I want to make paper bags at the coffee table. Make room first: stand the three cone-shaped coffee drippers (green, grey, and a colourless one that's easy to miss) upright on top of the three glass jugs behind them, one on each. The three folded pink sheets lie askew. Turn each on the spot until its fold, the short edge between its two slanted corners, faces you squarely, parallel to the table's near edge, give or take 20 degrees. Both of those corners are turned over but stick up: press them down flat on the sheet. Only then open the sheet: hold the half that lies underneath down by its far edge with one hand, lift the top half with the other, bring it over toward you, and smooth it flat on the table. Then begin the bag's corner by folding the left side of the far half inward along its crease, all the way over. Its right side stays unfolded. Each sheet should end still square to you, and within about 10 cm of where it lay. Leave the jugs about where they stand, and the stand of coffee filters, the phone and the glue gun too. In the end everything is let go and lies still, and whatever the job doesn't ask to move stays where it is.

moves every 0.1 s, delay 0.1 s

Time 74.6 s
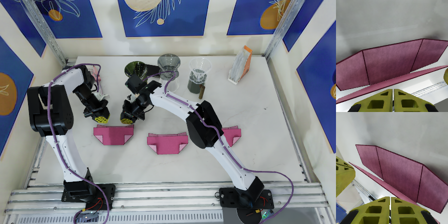C559 R448699355434571475574566491000 L432698356539585465592461509000

hold
hold
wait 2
R501503501499500499500 L500515504
R502506501498500498500 L501529507500501500500
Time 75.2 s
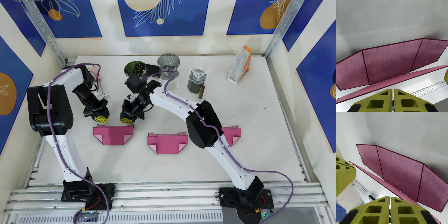C559 R448699355434571475574566491000 L432698356539585465592461509000

R501508503 L502541506
R501510505 L502547503501502500500
R501511505 L501542496
R502512504498499499500 L501536494
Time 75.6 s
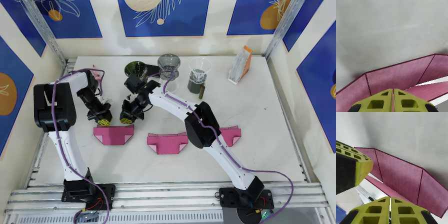C559 R447701356435571474575565491000 L433708357539584463592462509000

R503514502497500498500 L500525496503501500500
R502515502497500498500 L500516500503501500500
R503517499497500498500 L499513501
R503518498 L499513501
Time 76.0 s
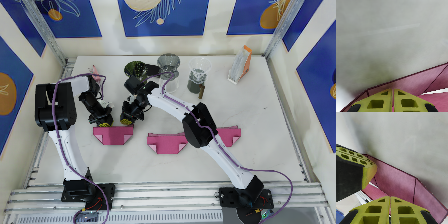C559 R447705357436572473576564490000 L433712355539584463592461509000

R505507490499500498500 L499513501
R507498483499499498500 L499513501
R506484479500499498500 L499513501
R502464480503499499500 L499513501
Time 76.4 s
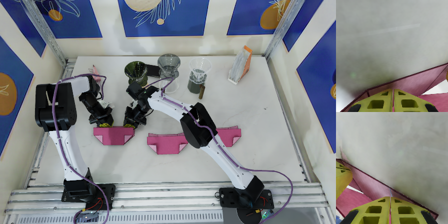C559 R450712354440574469579559487000 L433712355539584463592461509000

R500462476503499496500 L499513501
R500462474504499494500 L499513501
R500467469506501489500 L499513501
R499470467509502485500 L499513501
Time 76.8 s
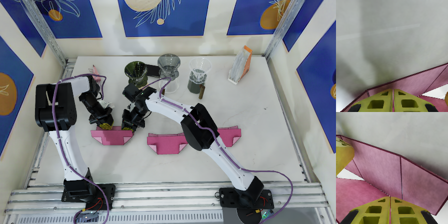C559 R449708346444576467582556490000 L433712355539584463592461509000

R494474465513504485500 L499513501
R489475465517505485500 L499513501
R491483467519507490500 L499513501
R493490471519508493500 L499513501
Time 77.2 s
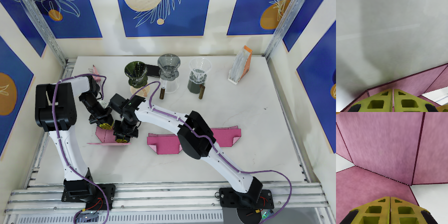C559 R445707333457586474590544497000 L433712355539584463592461509000

R499490485515508497500 L499513501
R497499497514508501500 L499513501
R498509502513508503500 L499513501
R502511508512507504500 L499513501
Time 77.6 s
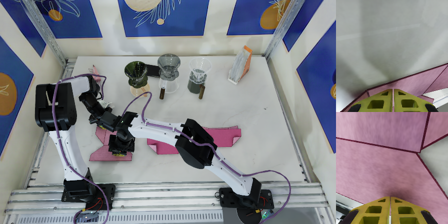C559 R445712321463591481593537500000 L433712355539584463592461509000

R499506511510506505500 L499513501
R500506506509505503500 L499513501
R500506499508505501500 L499513501
R503507491507505500500 L499513501
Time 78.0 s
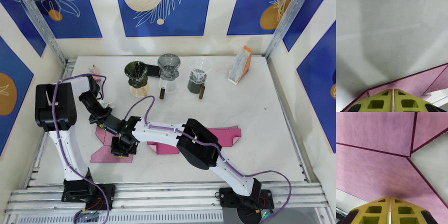C559 R446713321459590486591541499000 L433712355539584463592461509000

R506508484506504499500 L499513501
R508494488505503498500 L499497501503500500514
R509480492503503497500 L500480501503500500509
R508476504503503497500 L495475504506500499506
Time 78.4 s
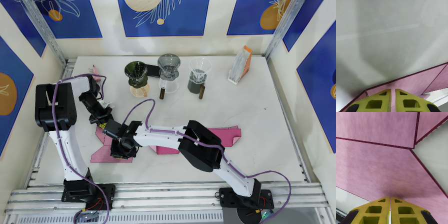C559 R445713320457590491590543500000 L434712355540584463591460510007

R504470516505504499500 L487472507509499498500
R500469533509504502500 L481470504513498496513
R499474545512505503500 L477471501515497494513
R503483553514505502500 L477475497515496493508
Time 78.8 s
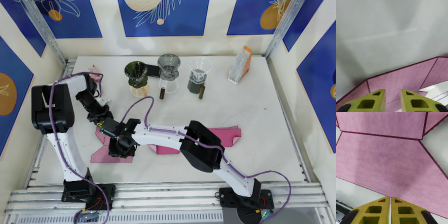C559 R444708321457590492590543500000 L432707356542585469591458508017

R506490557515505501500 L480480493515497491514
R506496555515505501500 L482483494516498490514
R504501551515504501500 L483484496517498491507
R502502552516504502500 L484486499518498491513
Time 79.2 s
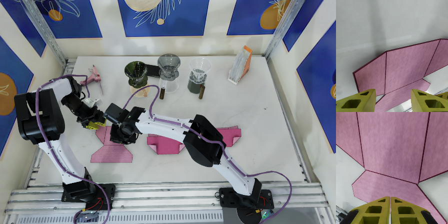C559 R445704336454589502589546500000 L425703353549585479587452508034

R498499554517504503500 L486488500518498492513
R496495550516504504500 L489490502516499493507
R495495541514503504500 L491493505514499495500
R496498532513503503500 L493496507513500496500
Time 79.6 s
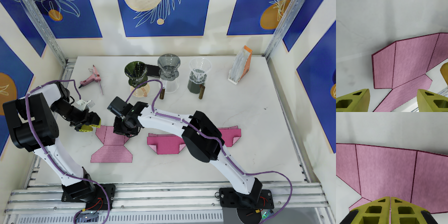C559 R446706347453588511588547503000 L420702351555583489584446506046

R495506524511502503500 L496503508511500497500
R495512520509502502500 L498508509510500497500
R497516517508503502500 L499510510509499498500
R501518514506503500500 L499509507507499498500
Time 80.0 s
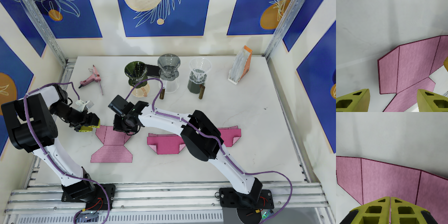C559 R444707351451586515587549506000 L419704352556583493583444502046

R504516513506503500500 L499508505506499498500
R504514512506503500500 L500506503505499498500
R505513512506503500500 L500506501504499497500
R505512512506503500500 L500506501504499497500
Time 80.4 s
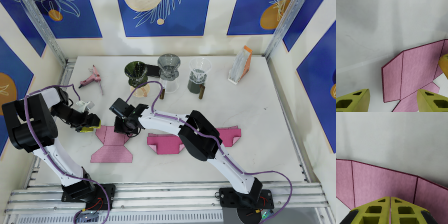C559 R444712351451586515587549506000 L419706352556583496583444501046

R505511512506503500500 L500505501503499498500
R505510512506504500500 L499504501503499498500
R505508512505504500500 L499503501503499498500
R506508511505504499500 L499503501503499498500
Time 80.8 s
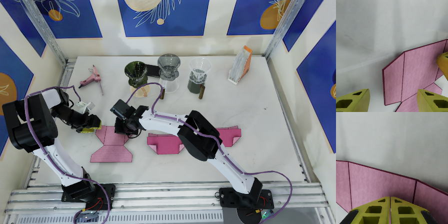C559 R443713351449585516586550507000 L420707352556583496583444501046

R507508510504504498500 L499502501503499498500
R508508510504504498500 L499501502503499498500
R508508510504504498500 L499501502503499498500
R508508509504504498500 L499501502502499498500
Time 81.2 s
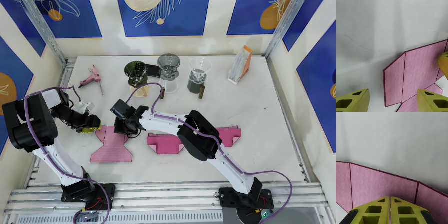C559 R443713352448584517585551507000 L420707352556583497583444500046

R510508507503503497500
R511508506502503496500
R512508505501503495500
R512508505501503495500
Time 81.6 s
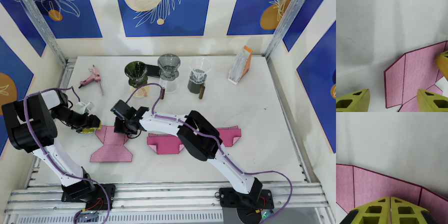C559 R442713353447582519584553508000 L419707353557582499582443500046

R512508505501503495500
R512508505501503495500
R512508505501503495500
R512508505501503495500
R512508505501503495500 L507500499
R512508505501503495500 L514500499
R512508505501503495500 L517495498
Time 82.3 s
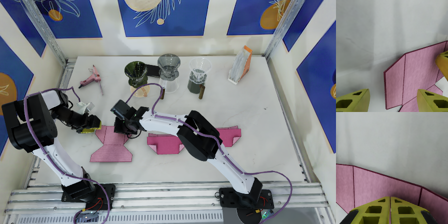C559 R442713353447582519584553508000 L420708352558582498582442500046

R512508505501503495500 L518488500
R512508505501503495500 L519480503502500499500
R512508505501503495500 L520474504503499498500
R512508505501503495500 L521476504502499496491
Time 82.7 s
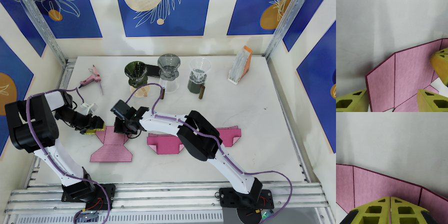C559 R442713353447582519584553508000 L424708351559581497581441500046

R512508504501503495500 L523479504501499494491
R512508504501503495500 L523486502500499493485
R512508504501503495500 L522491501499499493490
R512508504501503495500 L519496500499498495495
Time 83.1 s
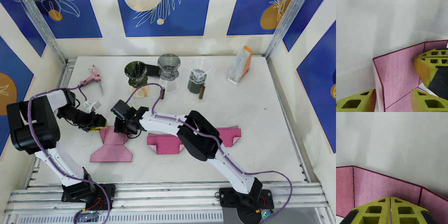C559 R442713353447582519584553508000 L429705353562578498578437499031

R512508504501503495500 L517500500500498496500
R512508504501503495500 L512506502500499497491
R512508504501503495500 L508508504501499499491
R512508504501503495500 L506509505501499499495
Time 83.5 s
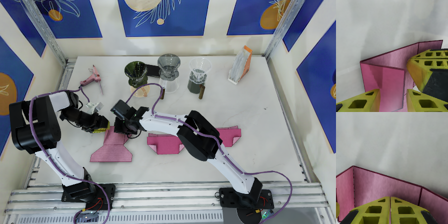C559 R442713353447582519584553508000 L432706352566576498576434500023

R512508504501503495500 L506510503
R512508504501503495500 L505512502
R512508504501503495500 L504514501
R512508504501503495500 L503514501
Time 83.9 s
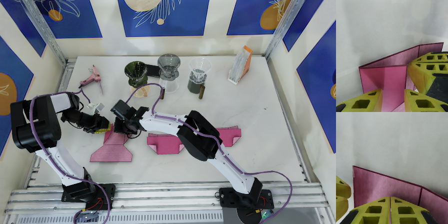C559 R442713353447582519584553508000 L433708352567574500574433500020

R512508504501503495500 L503512501
R512508504501503495500 L503508501
R512508504501503495500 L503506501
R512508504501503495500 L503506501
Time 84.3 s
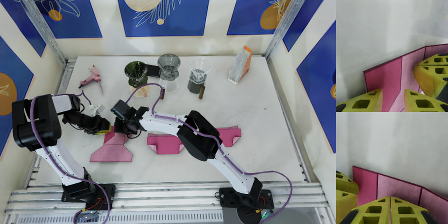C559 R442713353447582519584553508000 L433710352567574500574433500020

R512508504501503495500 L503506501
R512508504501503495500 L502506501
R512508504501503495500 L502506501
R512508504501503495500 L502506501
R512508504501503495500 L502506501
R512508504501503495500 L502506501
R512493500501503495500 L502506500
R511479496500503495500 L502506500
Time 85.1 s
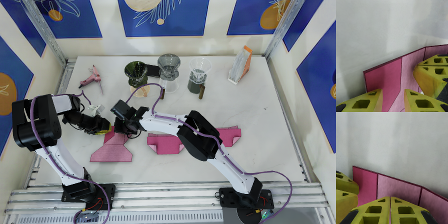C559 R442713353447582519584553508000 L433710352568574500574432501020

R511477495500503495500 L502506500500502503500
R514458495499502494500 L503485495500502503500
R514438495498501495500 L503464490500502503500
R519426494496500496500 L508447493499501503480
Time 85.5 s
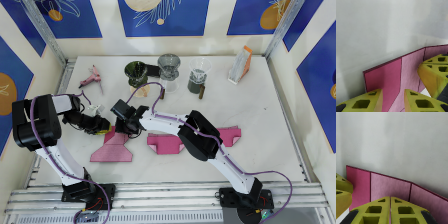C559 R445713352453586519588547506000 L434710352568574500574432501020

R512431497 L506452494499501503480
R518430496498499501500 L509448501499500503494
R527443491497498500500 L514459500497500502500
R535452485496497500500 L519462502497499502500
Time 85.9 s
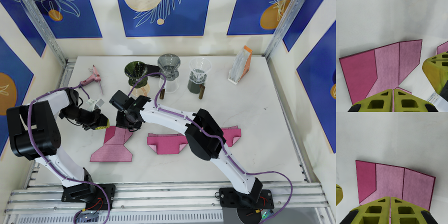C559 R450702353458589516591542503000 L436698352567574501574433498000

R535458483496497502500 L519468502498499502500
R537466480496497502500 L524474500498498502500
R535471478495496503500 L530478499499498502500
R536475476495495503500 L536480499
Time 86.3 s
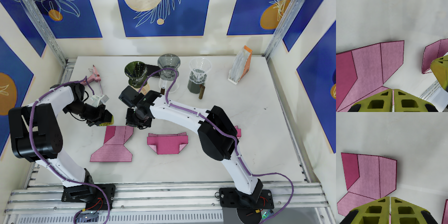C559 R464697350464592514593536501000 L443693353566575497575434500000

R521473482497496505500 L526483502502497501500
R520472484498496506500 L525487501502496501500
R523473482498496506500 L529490500502495501500
R532477479496496505500 L537490498503496501500
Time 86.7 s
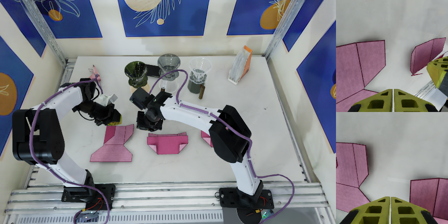C559 R475697346468594509595532500000 L452691352565575495576435501000

R520474485498496507500 L529489500504497501500
R519473486498496507500 L527489503505496500500
R523476483497496507500 L529490504505495501500
R530479479496496505500 L535490501505496501500
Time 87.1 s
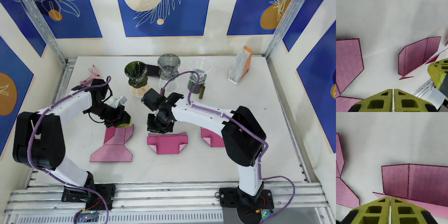C559 R486697342470595505595530499000 L462692349565575494576435502000

R533480481497496505500 L542489500506497501500
R533482482497496505500 L541490502506495501500
R530485481496496505500 L537490504507494501500
R529492480497496505500 L536490505507494501500
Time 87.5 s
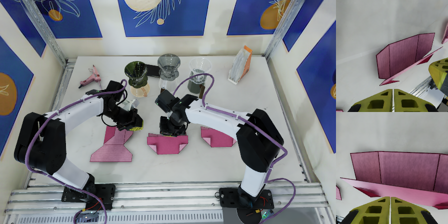C559 R499697339471596502596529499000 L475692345565576491576435502000

R528498479498496506500 L535489507507493501500
R526501479499496506500 L534489508508494500500
R515496486500496508500 L528489509507494500500
R501488495502496509500 L524492508507494499500
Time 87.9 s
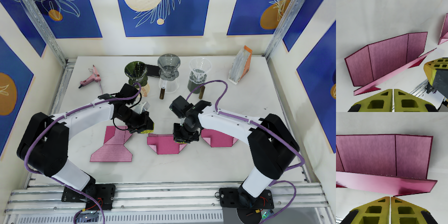C559 R512703333475597497597525498000 L486693343564577492577436502000

R491483499503496510500 L521495507507494499500
R488482499503497510500 L520497505507495499500
R489482497502498509500 L517498504506496500500
R490482497501498508500 L515496506506496500500
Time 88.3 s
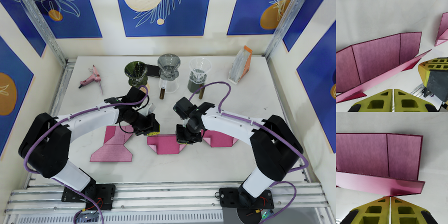C559 R514703333474596498597526499000 L492693341564577493577436503000

R490482497501498508500 L513496507506496500500
R492484497501498507500 L512497507506496500500
R494490498500499505500 L511498506506496500500
R496495499 L511499505506497500500
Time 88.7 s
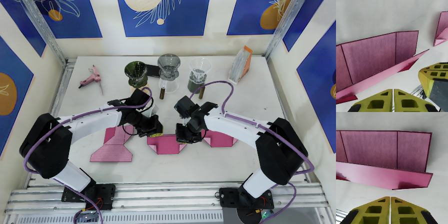C559 R512700332468595499595532501000 L495694339564577495577436503000

L510498506505497499500
L509496508506497499500
L507496510506497499500
L506495510506497499500
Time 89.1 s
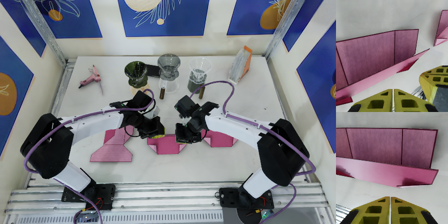C559 R511699332466594498594534501000 L496694339564577495577436503000

L505495509505497499500
L505495509505497500500
L505495508505498500500
L504495508505498500500
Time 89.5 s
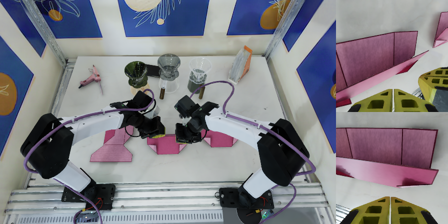C559 R511699332466594498594534501000 L496695339564577496577437503000

L503495507504499499500
L502495506503499499500
L502495503
L502496502
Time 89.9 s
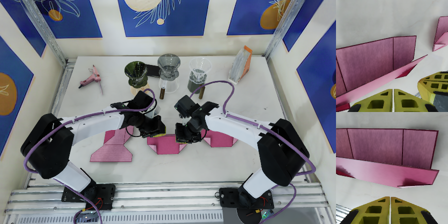C559 R511699332466594498594534501000 L497695340563577499577437502000

L502496501
R501502500 L502496501
R501502500 L501496501
R501502500 L501496501
R501502500 L501496501
R501502500 L501496500
R501502500 L501496500
R501502500 L501496500
L501497500
L501497500
L500498499
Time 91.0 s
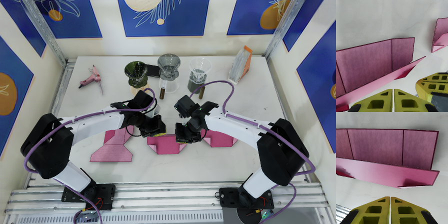C559 R511699332466594498594534501000 L497694341564577500577436502000

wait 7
R500500501 L507513502
R499500502 L515526504499499500500
R499499502 L514526505
R499505502 L508535505
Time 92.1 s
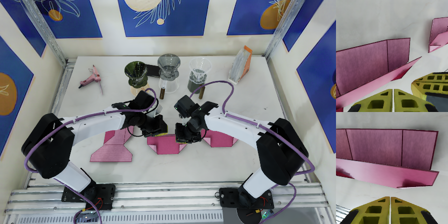C559 R511699332467594498594533501000 L500695341565576500576435501000

R500511503 L500539505
R501517504501499500500 L496546504
R503522503 L493553502498498503500
R502528501 L492545500499498502500
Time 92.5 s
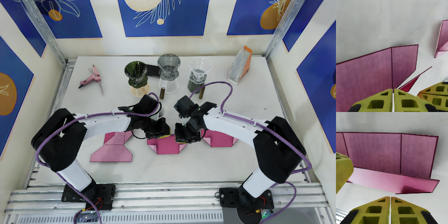C559 R511702333467594498594533500000 L502702342565576500576435501000

R500532502 L492536498
R501531498 L491528497
R505529495 L491525498498498503500
R504518496502499502500 L488524495497498504500
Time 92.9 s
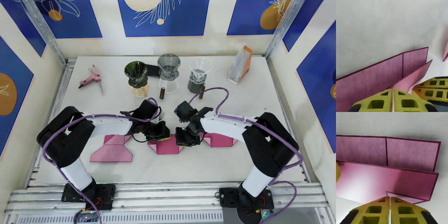C559 R512711333468595497595532500000 L502707342567575502575433499000

R502510497 L485523491497498504500
R503507497 L483507491497498504500
R504507495 L482489493497498504500
R505507495 L485482496499498503500
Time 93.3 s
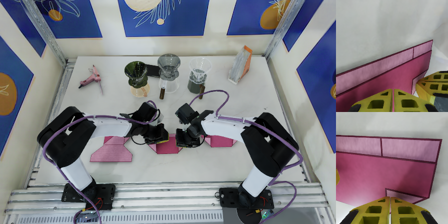C559 R512713333466594498594534501000 L500709340565576500576435501000

R505507494 L475488491498499510500
R505508494 L465500488498499518500
R505507494 L458506484497499526500
R505507494 L457506481498499529500
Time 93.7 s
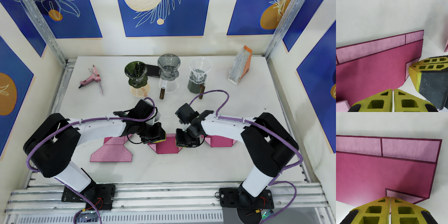C559 R512713333466594499594534501000 L496703337561579501579439501000

R505507494 L466507486499499527500
R505508494 L474510488499500524500
R505507494 L481522493498500520500
R505507494 L485533497498499516500
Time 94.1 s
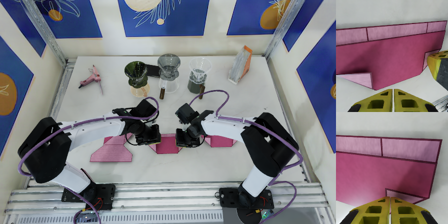C559 R512713333466594499594534501000 L490701334545589501589455501000

R505508494 L485541496497499513500
R505508494 L485543495497499510500
R505507494 L483536492499499507500
R505507494 L481530489499499506500
